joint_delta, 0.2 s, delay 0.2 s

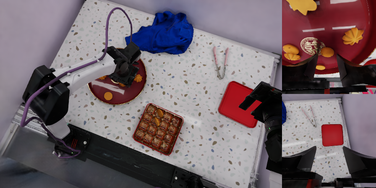R joints -1 76 77 -40 13 0, 362 -348 262, 75 -24 -61, -19 -97 15, 89. L joints -23 115 80 -50 -4 -17, 328 166 23, 11 2 -99, -9 -100 -3, 61. Camera 153 0 757, 20 8 -98, 35 -94 0

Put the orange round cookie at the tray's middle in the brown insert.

L506502505501512506501
